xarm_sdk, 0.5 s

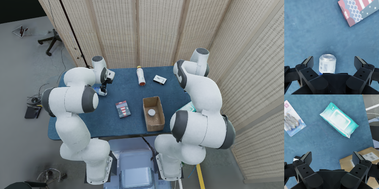R 424 -390 304, 0 1 -100, -95 31 0, 85. L 535 214 156, 0 0 -100, -97 23 0, 85. Camera -197 -32 1198, 53 -4 -85, -4 -100 1
right.set_servo_cartesian([423.9, -390.1, 303.9, -179.9, 0.4, -108.3])
right.set_gripper_position(850)
left.set_servo_cartesian([535.4, 213.9, 155.6, -179.9, 0.0, -103.6])
left.set_gripper_position(849)

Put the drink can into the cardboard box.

right.set_servo_cartesian([423.9, -390.2, 303.9, -179.9, 0.4, -108.3])
left.set_servo_cartesian([580.9, 297.8, 104.2, -180.0, 0.1, -106.7])
